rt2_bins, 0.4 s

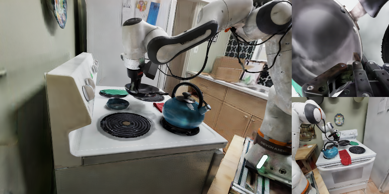R 579 294 94, 19 -39 -90, -43 79 -43, 6. Camera 104 813 320, 59 -74 -32, -75 -65 13

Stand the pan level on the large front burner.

0 170 55 117 127 128 101 255
